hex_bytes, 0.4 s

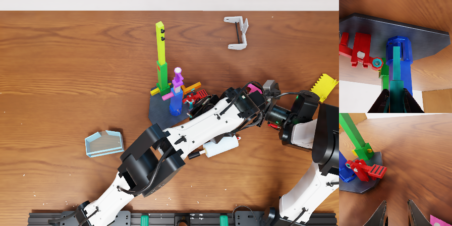R 232 844 345, -81 22 54, 59 33 74, 17. L 67 804 290, -46 78 43, -69 -1 -72, 11. Camera 909, 0 94 33, 100 0 0

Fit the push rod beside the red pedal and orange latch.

800800800800800800D1F8527A583383E6C9A49FFF
